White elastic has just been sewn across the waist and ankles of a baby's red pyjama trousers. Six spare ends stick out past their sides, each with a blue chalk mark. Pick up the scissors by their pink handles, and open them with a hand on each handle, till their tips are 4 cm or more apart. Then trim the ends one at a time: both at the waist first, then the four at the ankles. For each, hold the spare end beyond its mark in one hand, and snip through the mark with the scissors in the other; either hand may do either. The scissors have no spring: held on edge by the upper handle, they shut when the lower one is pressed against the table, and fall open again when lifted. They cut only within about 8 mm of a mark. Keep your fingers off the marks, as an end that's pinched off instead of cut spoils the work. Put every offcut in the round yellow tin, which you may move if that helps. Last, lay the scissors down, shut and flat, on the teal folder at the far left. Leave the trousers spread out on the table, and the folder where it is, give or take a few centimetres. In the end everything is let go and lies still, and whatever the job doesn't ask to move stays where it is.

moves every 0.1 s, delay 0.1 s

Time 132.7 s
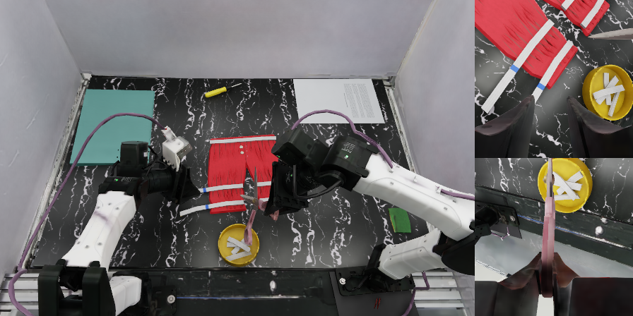C559 R527684329459590514591541501009 L482705355573554542564469430033

R483509497508508489492 L490517490505514514500
R482510495509507491492 L491516490505515513500
R479508494510505492492 L492516490504514512500
R474511488510503493492 L492517489504515512500
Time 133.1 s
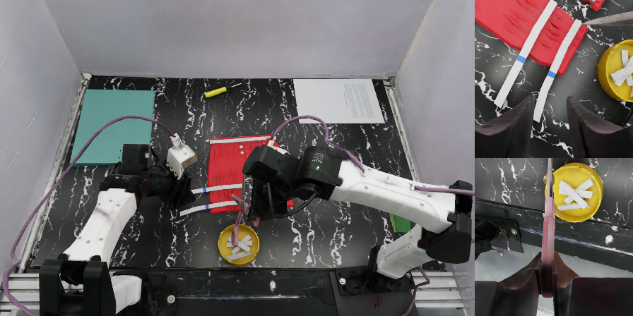C559 R517687326466591523594535501009 L480709353571560537557482420033

R473513489510503494492 L493518489503515512500
R476513490510503494492 L493518489502514511500
R477517488511502494492 L493521488502513510500
R480519487511501494492 L493522489502513509500
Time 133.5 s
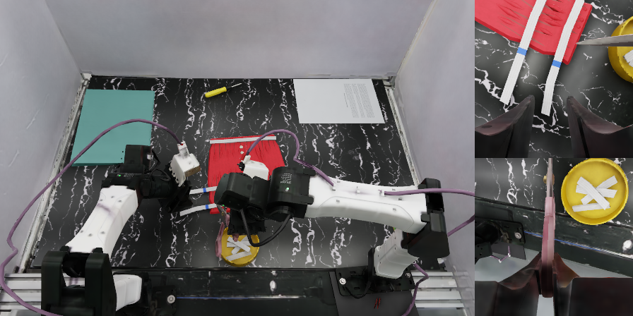C559 R506691320468590529595532505009 L478713352569565532548491413033

R484518488511501494492 L495523488501512508500
R490520492509501493492 L496528486498509507500
R496518497508501493492 L496529485496507505500
R501517501507501493492 L497528486496505504500
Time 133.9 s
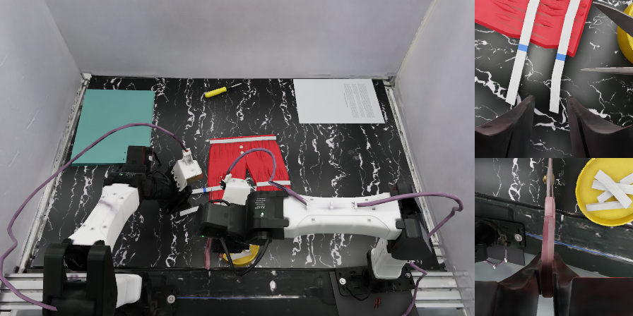C559 R498697313469589533595529510009 L478717352568568529541498409033

R504515501507501493492 L498525489497505503500
R506513501507501493492 L498521489497504503500
R508513501506501493492 L498518490497503502500
R509513504505502493492 L498517490497502502500
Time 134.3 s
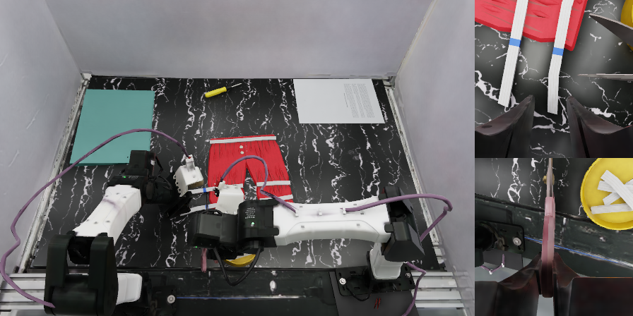C559 R496701311470588536595528512009 L477722351567569526538499407033

R511514508505502493492 L499518489497502502500
R512515510505502493492 L499519489496502502500
R513517511504502492492 L499519489496502501500
R515517510504502492492 L499516489496502501500
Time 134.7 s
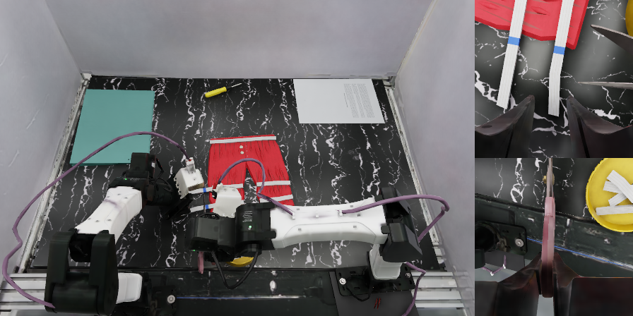C559 R495702311469588536595529512009 L477725351567569527537500407033

R515515508504501491492 L499513488496502501500
R516513508504502491492 L499510488496502501500
R516512508504502491492 L499510488495502501500
R516511508504502491492 L499510488495501501500
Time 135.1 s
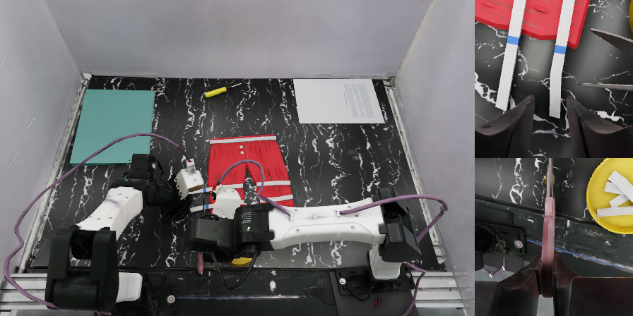C559 R494703311469588536595529512009 L477726351567569527537500407033

R516510508504501492492 L499510488495501501500
R516509507503501492492 L499509488495501501500
R515508506503501493492 L499506491496501501500
R512506504502501494492 L499503493497501501500
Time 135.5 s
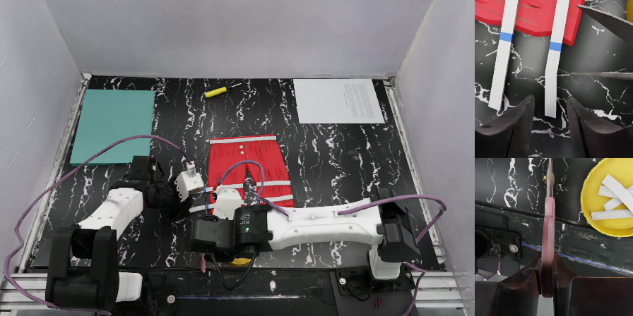C559 R496705312472588538596526512009 L477728349567570525536498407033

R508503503501500496492 L500502495
R504502501 L500501497
R502501500
hold
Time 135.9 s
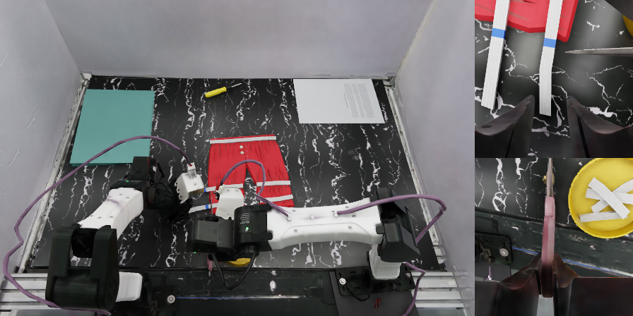C559 R498705313476588540597522512009 L477728348567571523536497407033

hold
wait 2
R499500499 L499502502500500501500
R498500498 L497505504501500502500
R497499497499500501492 L497510504
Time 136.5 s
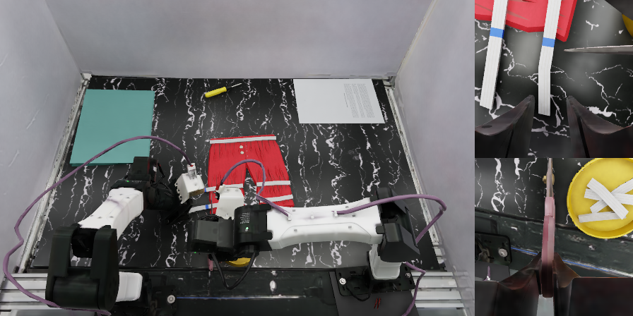C559 R498706313476588540597521512009 L477729348566571522535496407033

R496498496 L497513505501500502500
R496496495 L497513505502500502495
R495495494498500502492 L498510507503500501495
R495494494498500503492 L498507507504500501492
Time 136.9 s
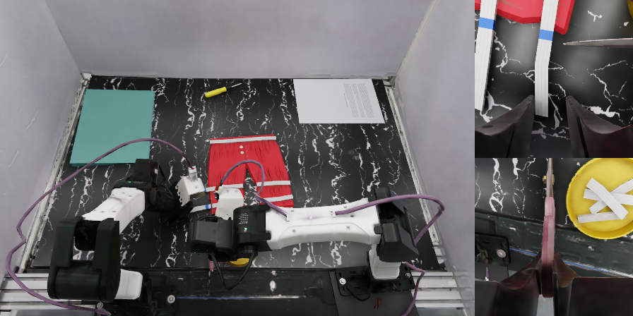C559 R498706313477589540597520512009 L476733347565573520535494407029

R494494495498501503492 L498506507504500500500
R494493494498501503492 L497508506503500500493
R494493494498501503492 L497510504
R494493495498501503492 L498511503
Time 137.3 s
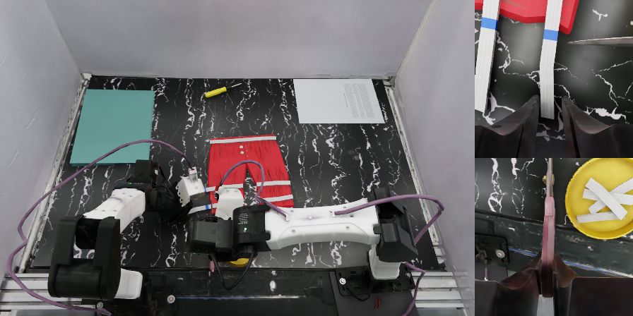C559 R499707313477589540597520512009 L476733348565573522535497406021

R494493495498501503492 L499511501
R494493496498501504492 L499511501501500500479
R495494496498501503492 L498511500501500501479
R497496496 L498511497499500501488
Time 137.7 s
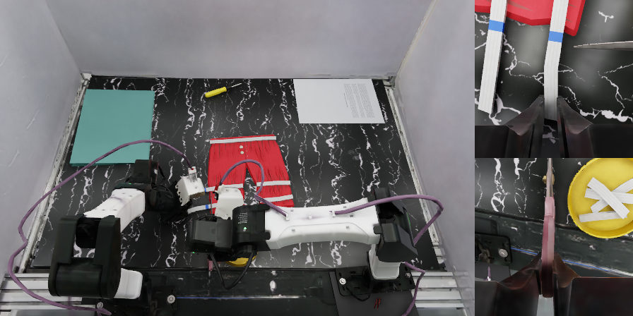C559 R498706313476589540597521511009 L476733349565572524535499406012

R497497497 L497511497498500501488
R498498498 L497511497498500501488
L497511497
L498503496
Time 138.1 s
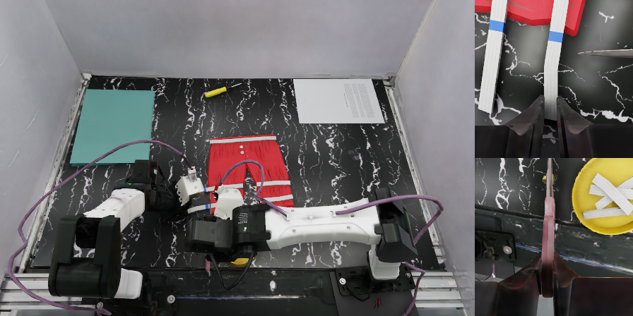C559 R497705312475589539597522511009 L476733349565572524535499406012

L498496496
L498495495
L498490495
L498485496
L499482499
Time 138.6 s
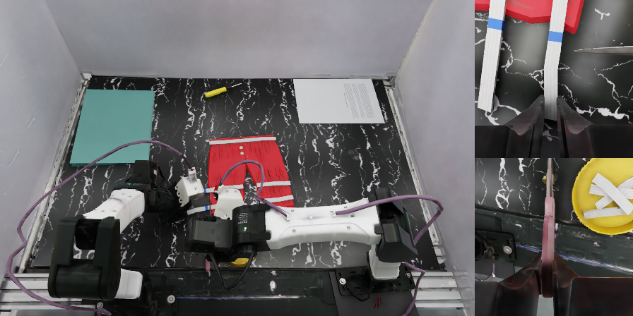C559 R497705312475589539597522511009 L476733348565573522535497406012

L499480503
L500479507503500500490
L501480509504500499490
L501480509505500499490
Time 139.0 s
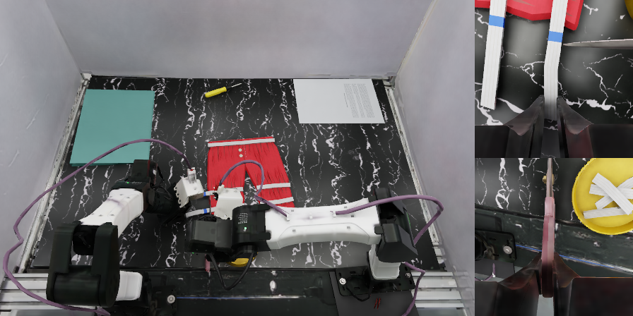C559 R497705312475589539597522511009 L475731345564574520535495407012

L501479510505500498490
L501478510505500498490
L502480511505500498490
L503483511505500498490
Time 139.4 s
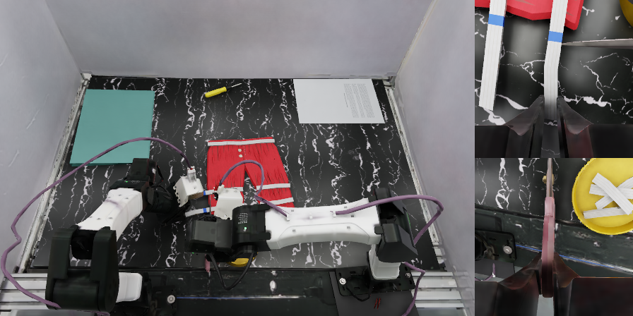C559 R497705312475589539597522511009 L475729345564575520535495407012

L502485510505500498490
L502486511505500498490
L502486511505500498490
L502486511505500498490
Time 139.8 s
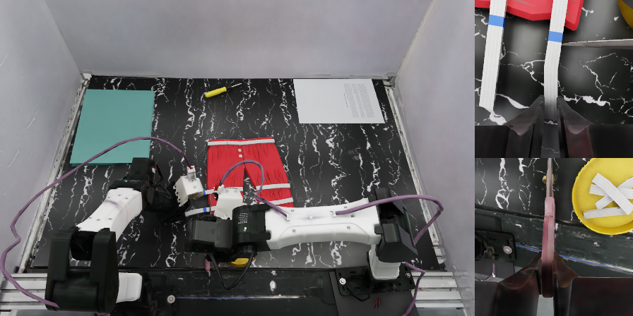C559 R497705312475589539597522511009 L475729345564575520535495407012

L502487510505500498490
L502490507503500498490
L503494504
L502497502
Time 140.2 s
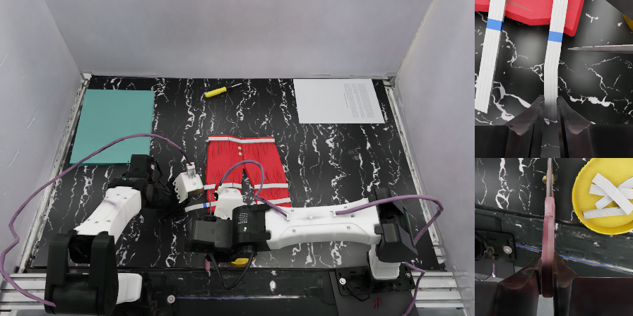C559 R497705312475589539597522511009 L475726347564574523535498406012

L502499501
L502500500
L502500499
hold
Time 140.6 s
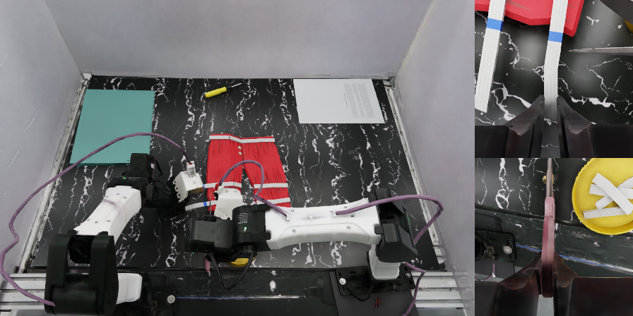C559 R497705312475589539597522511009 L475725348564573523535498406012

hold
hold
hold
hold
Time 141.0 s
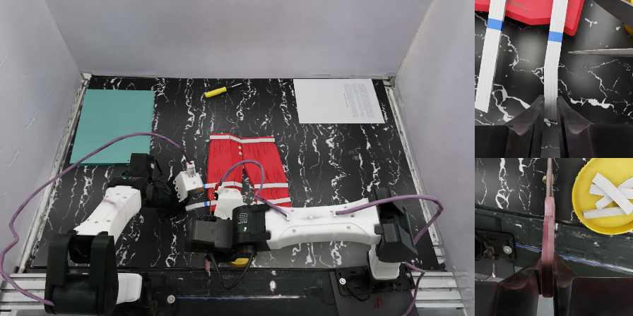C559 R497705312475589539597522511009 L476725348565573523535498406012

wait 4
R496504507506501502492
R492507514511503504492
R492507514511503504492
R495514514513504503492
R499519513513504502492
R500521512513504501492
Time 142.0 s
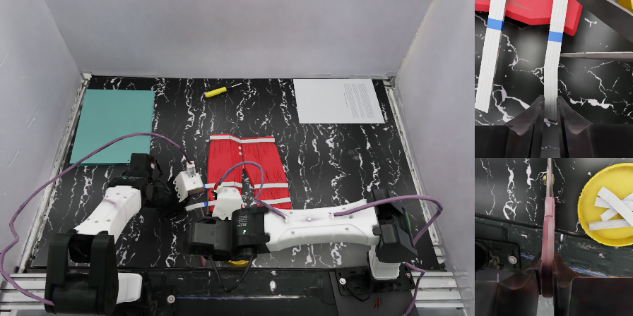C559 R495706315473584546596525511009 L476725348565573522535498406012

R501519509512504500492
R500516507511504501492
R500514505511504501492
R502514505510504501492
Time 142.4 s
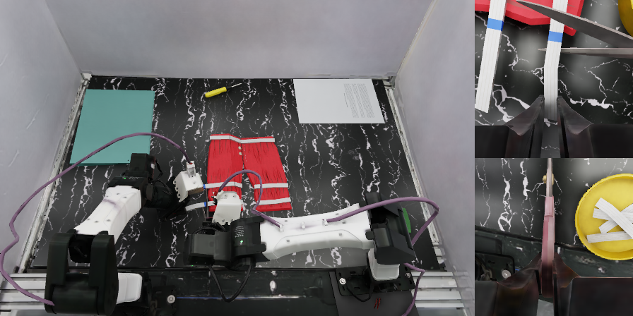C559 R495710316473580554596524512009 L476725348565573522535498406012

R502514504509503500492
R503515504509503499492
R503512504507503499492
R504510504506502499492
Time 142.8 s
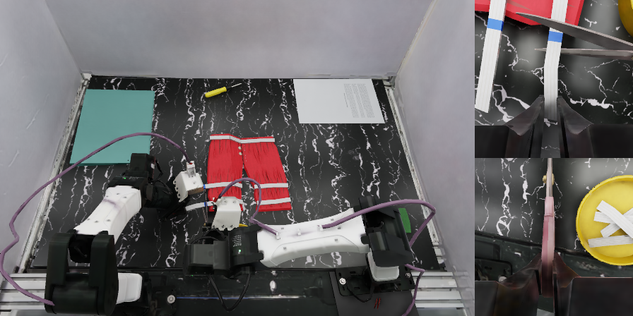C559 R494712315473576559596524512009 L476725348565573522535498406012

R505508505504502499492
R505506505504502500492
R505506505504502499492
R505506505503502499492
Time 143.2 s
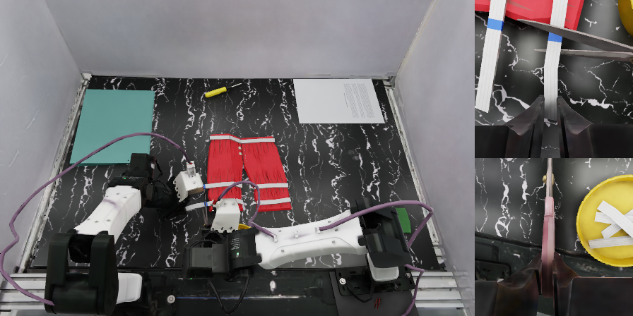C559 R494713315474576560596524512009 L476725348565573522535498406012

R505504504503502499492
R503503503
R502502502
hold
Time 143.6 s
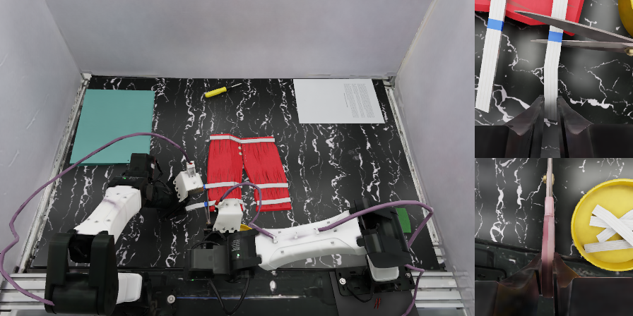C559 R495714317475574563597523511009 L476725348565573522535498406012

hold
hold
hold
R498503501504502502492
R496505503508504503492
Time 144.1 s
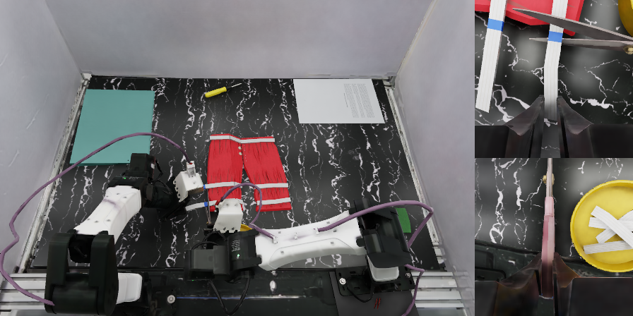C559 R495714317475574563597523511009 L476725348565573522535498406012

R495511502512505503492
R495515501513505503492
R498517499514505502492
R501515498513504502492
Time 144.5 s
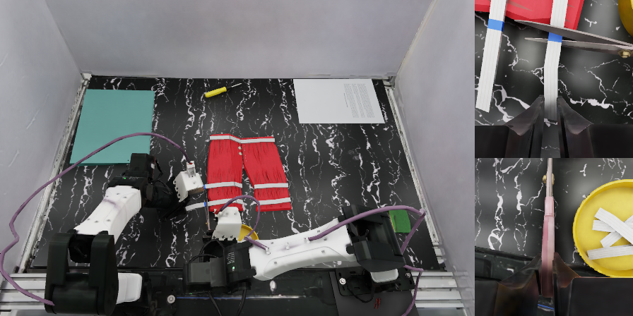C559 R494719316476565573597524511009 L476725348565573522535498406012

R502511498509504502492
R504512498506502501492
R504512498504502499492
R504509499504501499492
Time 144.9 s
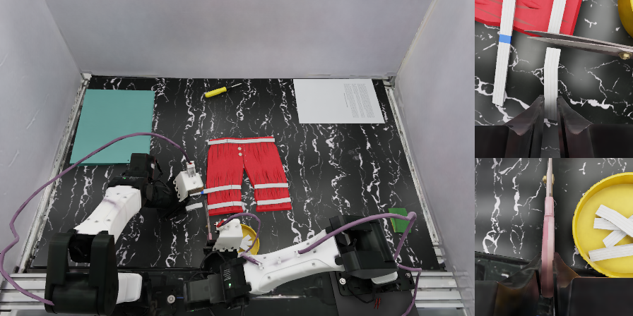C559 R494723314477559577596524511009 L476725348565572522535498406012

R502506499505501500492
R503504499504501500492
R504506499503501499492
R505509500502501498492
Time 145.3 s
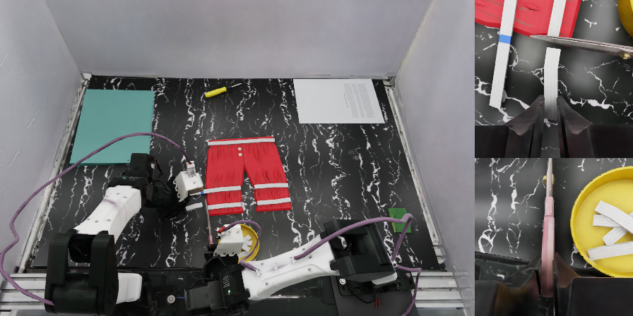C559 R494724314476556580596525511009 L476725348565572522535498406012

R505508500502500497492
R505508500501500496492
R506508500500500496492
R506508500499500496492
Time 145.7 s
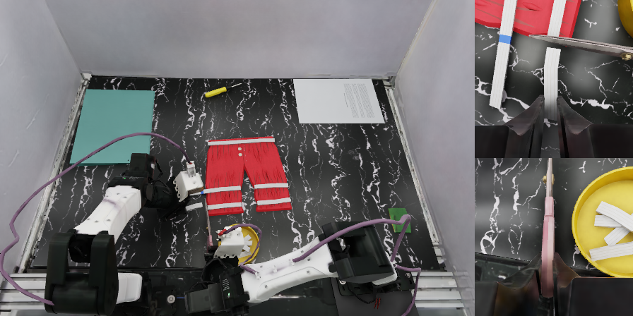C559 R494724313476553581596526511009 L476725348565572522535498406012

R506508500499500496492
R506508500499500496492
R506508500499500496492
R506508500499500496492
R506508500499500496492
R505508500499500496492
R504507499499499496492
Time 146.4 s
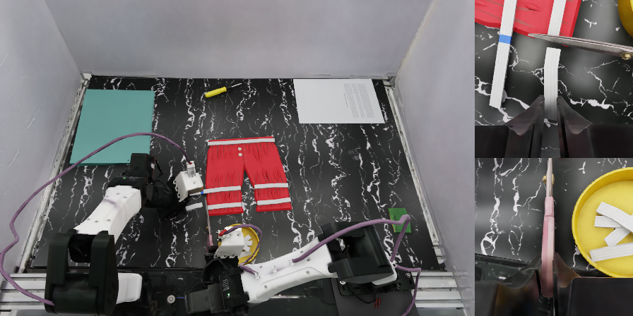C559 R494724314476552582596527511009 L476725348565572522535498406012

R504507499498499496492
R504507498498499496492
R504507498498499496492
R500496498499499500492 L498497499
R496484499499500504492 L496494499
R498472495498499505492 L496494499
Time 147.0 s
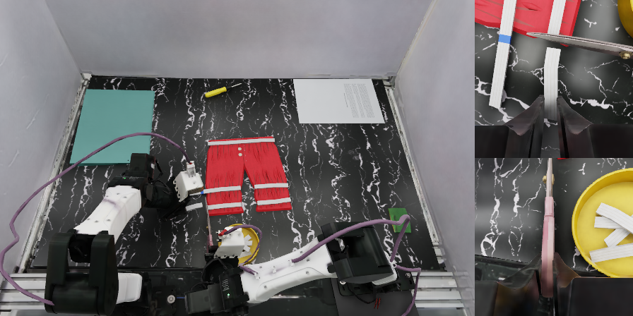C559 R494724314476552582596527511009 L475725347565573522535497406012

R501460490496498506492 L497494501
R507442483493497508492 L498483501502503501490
R511424477491496511492 L497472501503504502490
R505427482493497514492 L497473502504504502490
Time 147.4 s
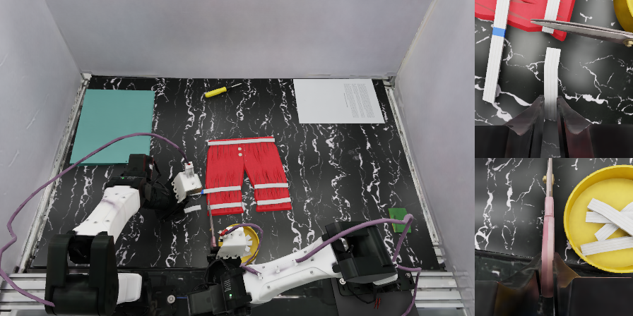C559 R497722311477556580597523512009 L475724346565573520535495407012

R506426485494498515492 L501476501504505503490
R508432488494499515492 L505483497502507504490
R512435486493499514492 L508484497501509505490
R519434484492498513492 L514483498503512505490
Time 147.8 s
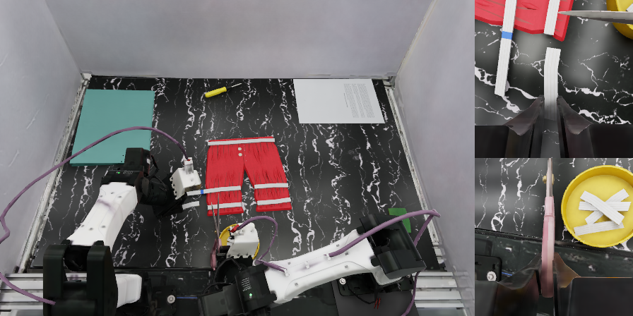C559 R502710307473560575596526514009 L475718346564574520532498405012

R525434484491498513492 L517484498503513506490
R526440487491499512492 L517488497503513506490
R531447490491499510492 L520490497503514507490
R535455491491500508492 L523491497504515508490
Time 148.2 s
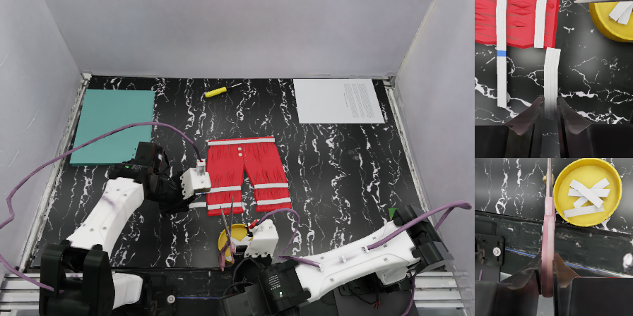C559 R511699302469565569595529515009 L480714345563577514520501402012

R532462493492500507492 L522493498503514508490
R538468495493500505492 L526494497504515508490
R541473498493500504492 L528495496505516509490
R533477499495500505492 L523496497505513507490
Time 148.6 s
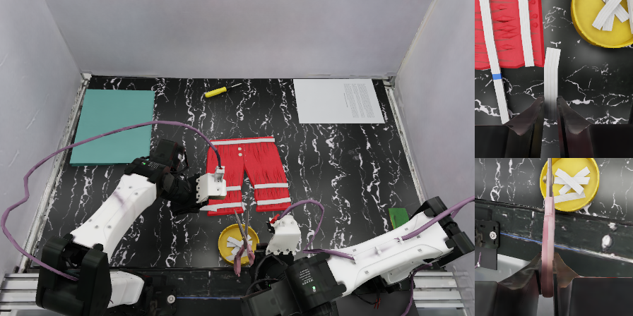C559 R521693299469571563595529514009 L488713342559581506504505400012

R534480501495500504492 L527496494505515508490
R535484503496501503492 L529497493506515508490
R537489507498501502492 L536499489507518509490
R537491510499501502492 L539501485507520508490
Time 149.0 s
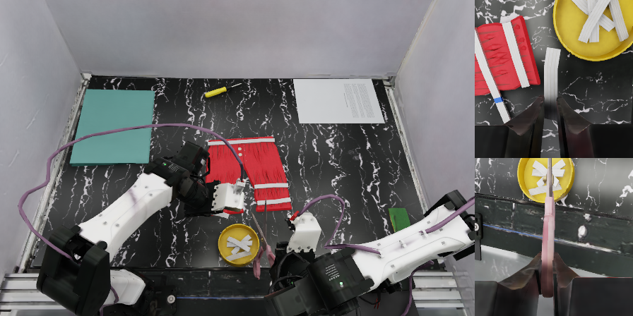C559 R532692299471574560596525514009 L497713338553585499486508401012

R531492513501501503492 L535504486508517507490
R526492514502502504492 L533506489509515506490
R521493514503502504492 L530510492509513504490
R518494514503502504492 L528514495508511503490
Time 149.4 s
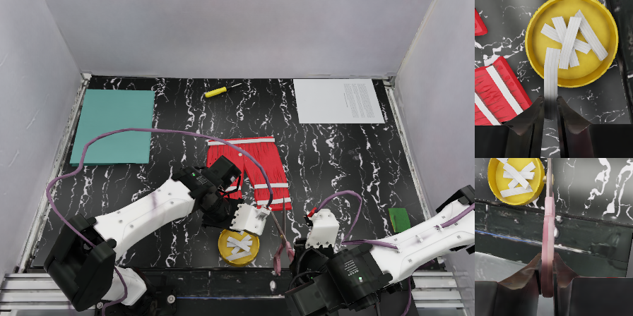C559 R544695302476575562597519514009 L508717329544590492462510408012

R514493514503502505492 L519523501506506502490
R510491514503502506492 L512532504505502501490
R505489513503502507492 L505532505504500500490
R502487512503502508492 L504527504503499499490
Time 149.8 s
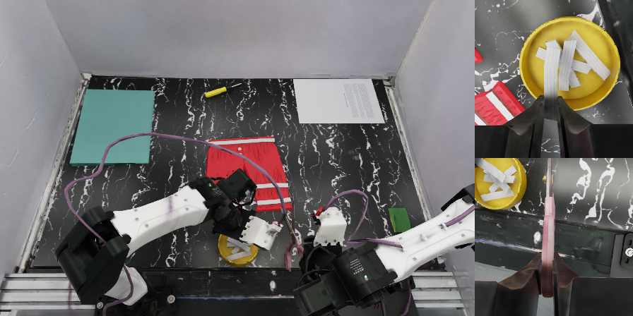C559 R549697304479575563598515514009 L511723328541591492456512411012

R499486512503503508492 L507513506503499498490
R498484513503503508492 L508505506503499497490
R496483512502504508492 L507503505502500498514
R496482511502505508492 L505503503501500499511
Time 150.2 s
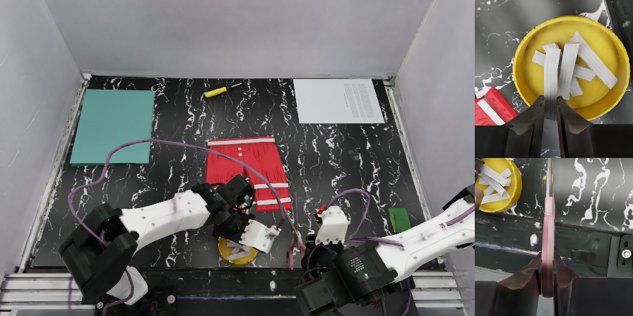C559 R550698306481575563598515512009 L512727329542591494457514411012

R495480510500505507492 L503504501501500500510
R493479508499506507492 L503503500
R488476505497507507492 L502489500
R485476501495506507492 L500475501
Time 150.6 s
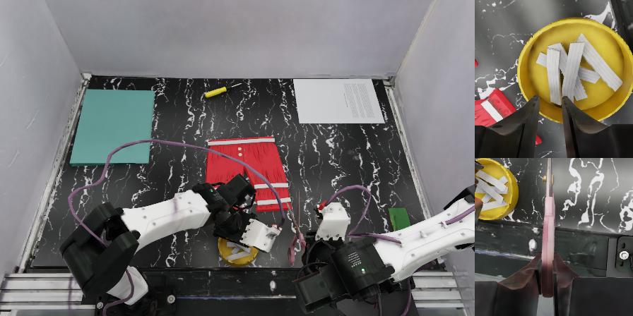C559 R550697308484575564599514508009 L512728329542590494457515411023

R479474498492506508492 L496466508499497499504
R474473496490507510492 L494457517499494497500
R466471494488506512492 L486460525497491494505
R460470492487504513492 L479465530495489493500
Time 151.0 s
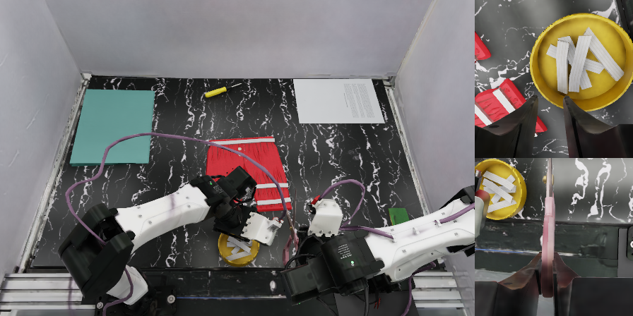C559 R543693306488580558599516499009 L511720334543590497463515408027

R468475494490502512492 L483476519495493494500
R462475495491501513492 L484480517495495492500
R457475495491500514492 L485483518495495491500
R455473497491500515492 L486483519495495491500
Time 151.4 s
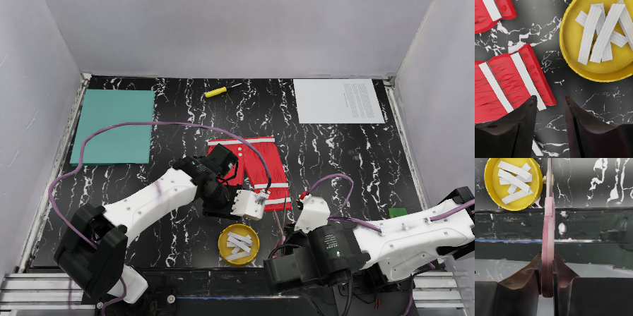C559 R537691305488585552598517494009 L504716342547588499474512404028

R450475499491498515492 L481484525496493490500
R448477500491497515492 L480489522496494490500
R448478501492496515492 L480493519495494490500
R444481504494495515492 L478496518495494491505
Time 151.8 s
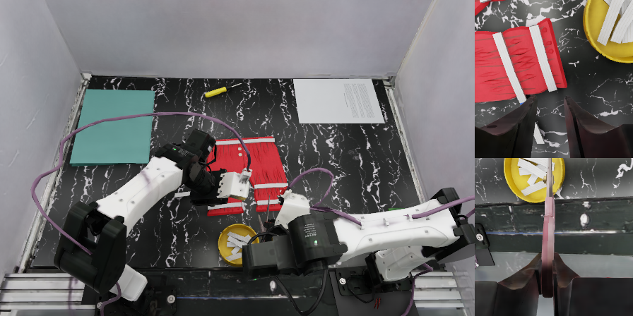C559 R525690305486589544598520491009 L496715350552585502487510401028

R443482507495494515492 L479498516495494490505
R443481509496493515492 L478498516495494490500
R443484515498492514492 L476500514496494490500
R445486519500491513492 L476502512496494490500
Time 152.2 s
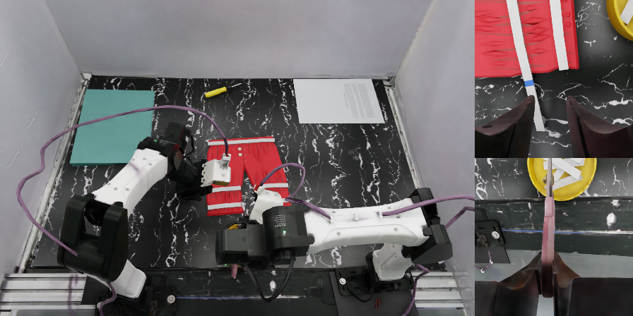C559 R513694307484591538598521493009 L486717356556582504499505400033

R447486521502491513492 L479502510496495490500
R452490526503491511492 L479503509497495489500
R456492528504491510492 L481503508497495489500
R461492529505492509492 L483501507498495489500
